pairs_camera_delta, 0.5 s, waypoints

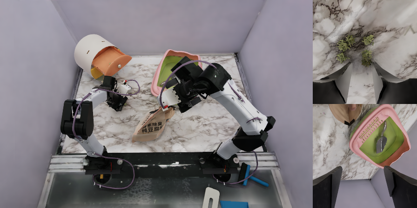R 113 -47 740, -30 19 93, -51 -86 2, 80. L -233 16 1057, 26 19 95, 75 58 -32, 39. Camera 951, -2 -49 -87

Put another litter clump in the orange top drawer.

R: position x=+0 y=+0 z=+0 rotation rx=+0.0 ry=+0.0 rz=+0.1 grip=+1 | L: position x=+10 y=-2 z=+5 rotation rx=-0.7 ry=+0.2 rz=-0.3 grip=+1
